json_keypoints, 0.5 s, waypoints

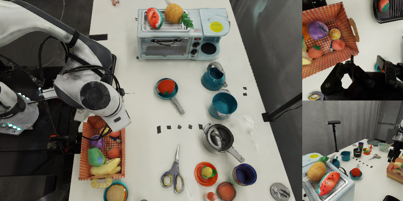R 457 -46 177, 3 33 -94, 28 90 33, 66. Camera 567 -390 919, 2 45 -89, 100 -5 0
{"arm": {"points": [453.8, -85.6, 290.3, 445.0, -84.3, 163.2, 468.8, -7.1, 191.1]}}

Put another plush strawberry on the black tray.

{"arm": {"points": [412.5, -195.7, 265.3, 413.1, -184.0, 139.1, 416.1, -110.0, 172.1]}}
